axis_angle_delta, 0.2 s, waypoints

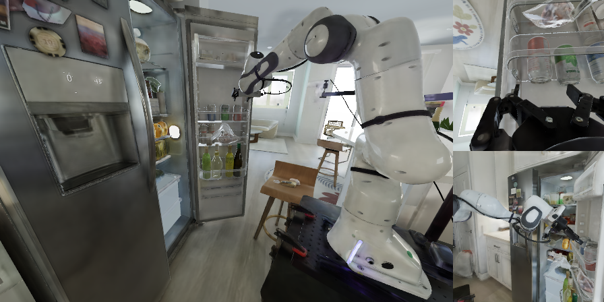R 699 -404 1230, 55 -55 -63, 71 70 1, 88. Camera 133 544 1203, 55 -77 -31, -81 -59 3

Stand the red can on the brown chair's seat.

position: 2.6 -2.2 -2.2; rotation: -0.42 0.05 0.90 3.4
